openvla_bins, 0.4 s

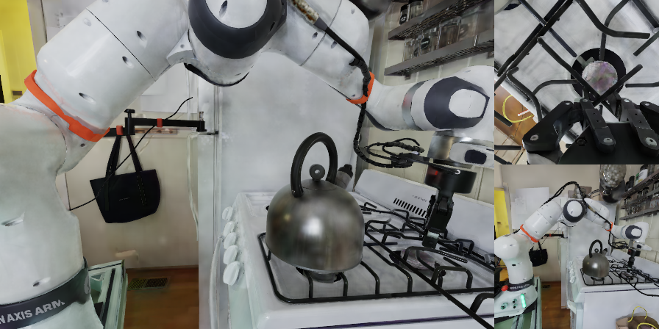R 392 162 470, -15 98 16, 62 -3 78, 31. Camera 290, 3 -99 -17

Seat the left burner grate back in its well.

128 128 128 128 128 128 0
